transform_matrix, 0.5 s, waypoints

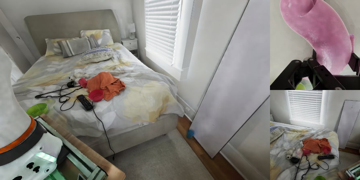R 585 40 29, 28 -34 -90, 96 3 28, 57. Camera -425 -42 527, 46 -67 -59, -86 -51 -8
matrix: 0.064 0.959 0.276 0.585 0.942 0.033 -0.335 0.040 -0.331 0.281 -0.901 0.029; gripper: 0.057

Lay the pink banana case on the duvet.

matrix: 0.076 0.952 0.298 0.593 0.945 0.027 -0.326 0.041 -0.318 0.306 -0.897 0.005; gripper: 0.018
